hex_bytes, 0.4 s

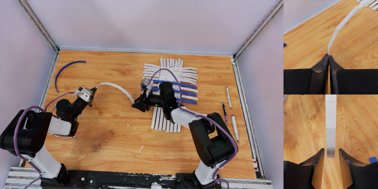R -35 777 305, -92 29 26, 36 34 87, 27. L -246 771 379, 51 7 86, 82 27 -51, 1. Camera 855, 0 91 41, 100 0 0

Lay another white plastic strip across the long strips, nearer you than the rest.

80B7FB7FE7FF7F57F5FFF800800800800800800FFF
